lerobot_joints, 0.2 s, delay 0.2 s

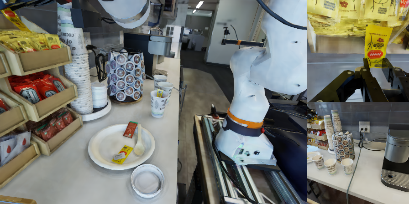R joints 21 0 1 -130 33 201 -28, 679 170 406, 91 16 -38, -18 98 0, 28. Camera 282 516 393, 10 -88 -46, -98 -16 9
{"j1.pos": 20.9, "j2.pos": -0.3, "j3.pos": 1.1, "j4.pos": -130.1, "j5.pos": 32.9, "j6.pos": 200.7, "j7.pos": -27.7, "grip.pos": 32}

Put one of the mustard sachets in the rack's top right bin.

{"j1.pos": 20.3, "j2.pos": 5.6, "j3.pos": 0.5, "j4.pos": -125.4, "j5.pos": 28.1, "j6.pos": 203.6, "j7.pos": -23.1, "grip.pos": 0}
